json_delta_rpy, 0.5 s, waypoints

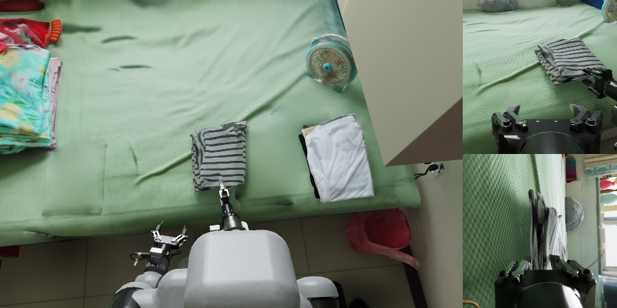R 498 24 39, 93 21 -29, 29 1 96, 31. L 300 204 150, 80 -14 -58, -17 -99 0, 88. Camera 24 -25 1504, 38 0 -92, -3 -100 -1

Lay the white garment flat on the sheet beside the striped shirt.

{"right": {"position": {"x": -47.7, "y": -14.5, "z": 2.8}, "rotation": {"roll": -0.9, "pitch": 0.9, "yaw": 0.4}, "grip": 0.55}, "left": {"position": {"x": 1.9, "y": -3.5, "z": -1.9}, "rotation": {"roll": -2.8, "pitch": 0.3, "yaw": 1.4}}}
